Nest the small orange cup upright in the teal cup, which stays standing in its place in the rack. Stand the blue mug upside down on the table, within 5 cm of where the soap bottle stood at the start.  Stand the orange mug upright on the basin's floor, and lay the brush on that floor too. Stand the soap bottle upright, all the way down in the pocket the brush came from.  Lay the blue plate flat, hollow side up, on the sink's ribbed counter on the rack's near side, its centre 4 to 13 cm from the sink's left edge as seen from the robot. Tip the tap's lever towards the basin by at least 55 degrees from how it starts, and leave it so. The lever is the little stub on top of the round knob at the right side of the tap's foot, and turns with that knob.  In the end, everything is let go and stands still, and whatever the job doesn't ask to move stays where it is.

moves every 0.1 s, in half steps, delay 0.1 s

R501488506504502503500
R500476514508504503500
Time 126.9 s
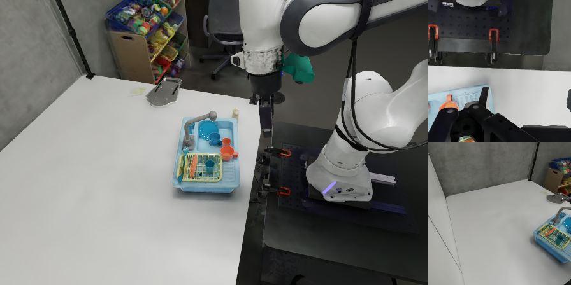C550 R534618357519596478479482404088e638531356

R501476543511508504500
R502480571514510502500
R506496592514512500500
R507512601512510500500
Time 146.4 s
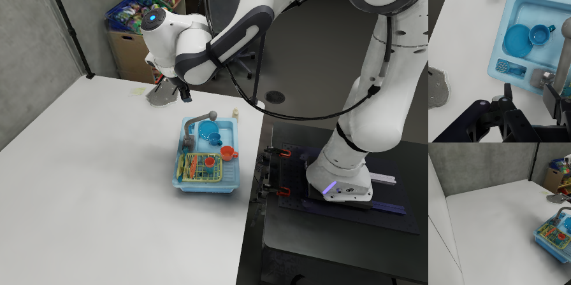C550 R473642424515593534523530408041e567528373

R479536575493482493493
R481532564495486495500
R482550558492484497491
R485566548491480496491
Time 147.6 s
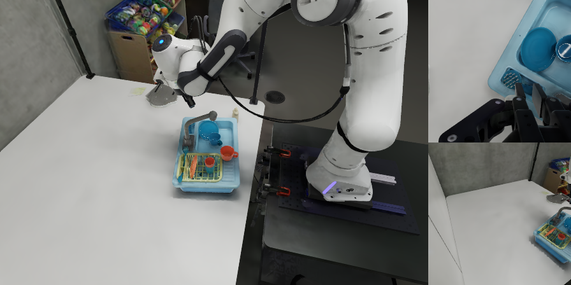C550 R474672443518594530547518414017e552541386

R521584510492474488500
R518572511494476491500
R512558510493480493500
R508548510495482495500
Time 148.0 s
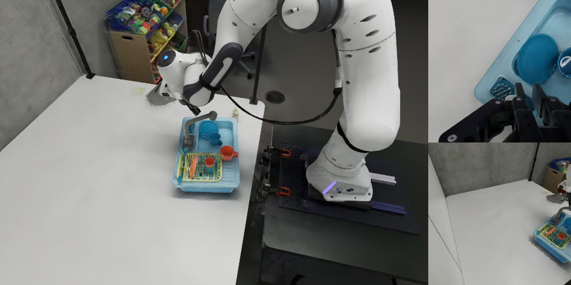C550 R478683444521593529555514418017e548545389

R505538509495484495500
R503532509497486495500
R499522506496490497500
R497518506496490499500
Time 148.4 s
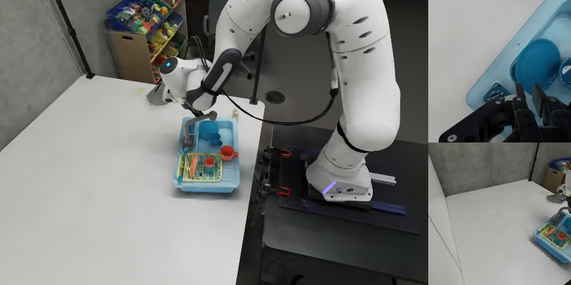C550 R480688445523593530560511421017e546548391

R499518506496490499500
R501518504496490497500
R503522505494490497500
R502520502494490497500
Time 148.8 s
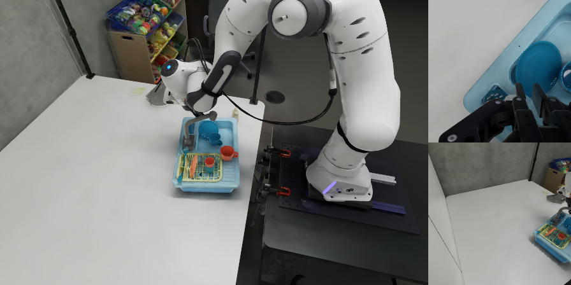C550 R481690445524592530562510422017e545549391

R497516504496492499500
R495510503496494499500
R493506503496494501500
R494504501496494501500
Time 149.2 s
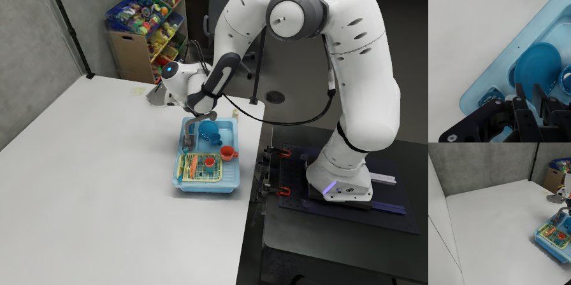C550 R481692446524592530563509423017e544550392

R496504501496496501500
R496504499
R496504497
R497504495
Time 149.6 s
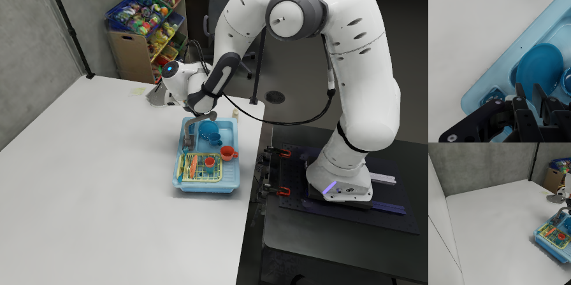C550 R481692447524592530565508424017e544550392

R497502493
R497502493
R499500496
hold
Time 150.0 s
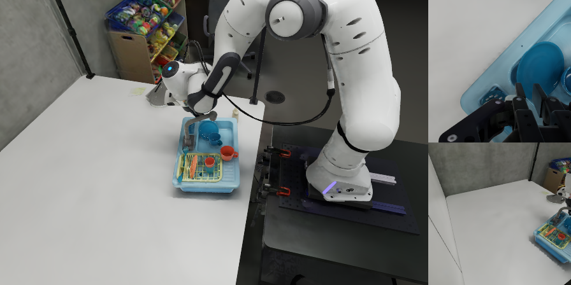C550 R480692446523593530565508425017e545550393

hold
hold
R503498496500504502500
R503496496501508504500
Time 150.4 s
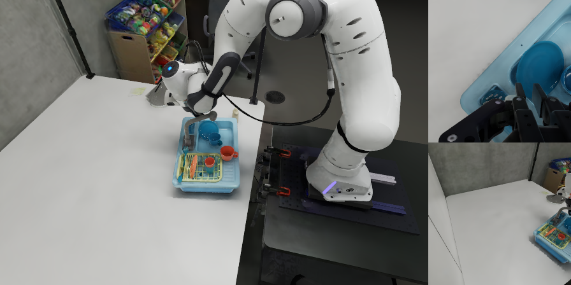C550 R480692446523593529565508424017e545550393

R505492497502518511500
R509490497503526515500
R514484499504536521500
R521480498504542525500
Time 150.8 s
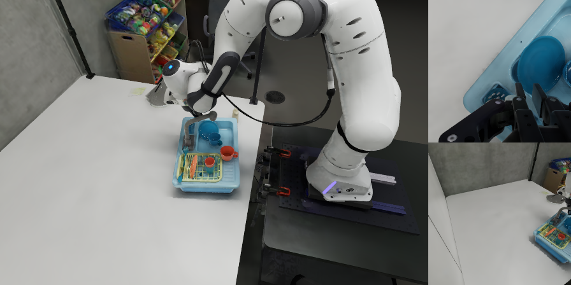C550 R479693446520594527557511418017e545550393

R529474497504546525500
R535468496502548525500
R538466492499550526500
R540468491497550526500
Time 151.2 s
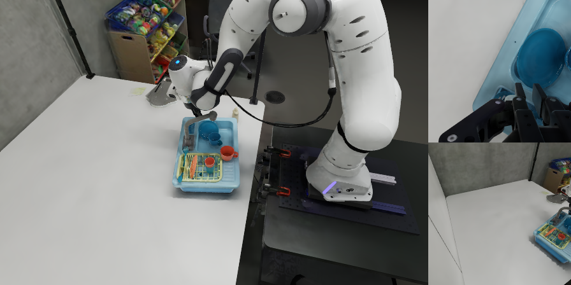C550 R480692446515596524538516409017e547548393

R543470489495548528500
R544474490495548528500
R547476488493548529500
R547480488493546529500
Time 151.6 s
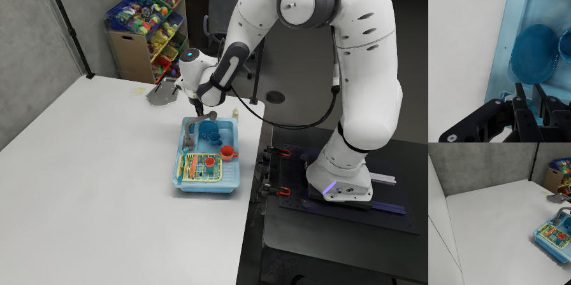C550 R483690446504598517511517402017e552544394

R547482486491546529500
R546484482489544530500
R546488480489546530500
R546490480491546529500
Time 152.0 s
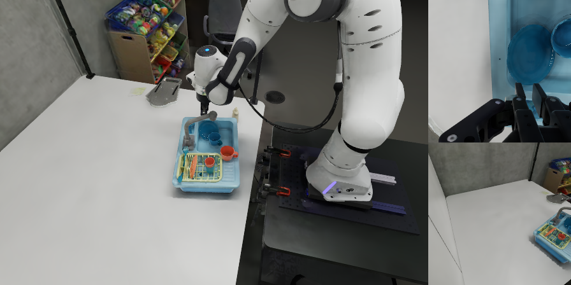C550 R487690447491599512487511401017e557542396

R548496482493548527504
R548500482495548526500
R552508481498550524505
R554514481500550522500
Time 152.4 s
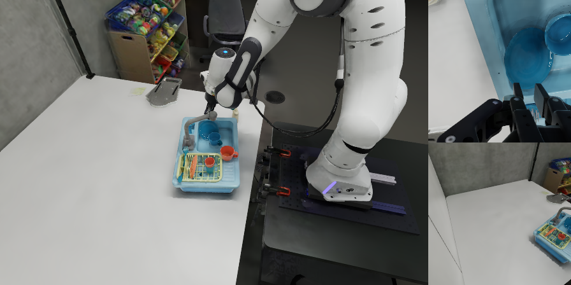C550 R492692447480597513463505407022e559541398

R556520480502550521500
R554526483503548519500
R543522485502536513500
R535522488500534512500
